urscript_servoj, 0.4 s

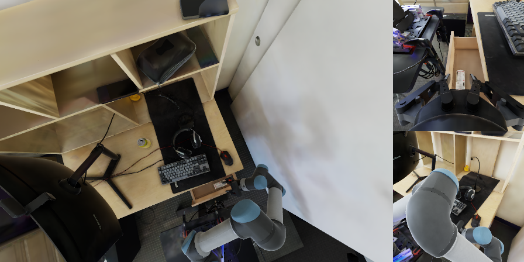R joints -245 -35 87 76 -285 18, 331 -248 -6, -2 65 -76, 100 3 0, 52. Camera 605 -123 1178, 15 -5 -99, -33 -94 0
servoj([-4.2800, -0.6038, 1.5168, 1.3187, -4.9677, 0.3106])
rq_move(100)

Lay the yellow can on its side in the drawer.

servoj([-4.2159, -0.8355, 1.5743, 1.4073, -4.9877, 0.3300])
rq_move(1)
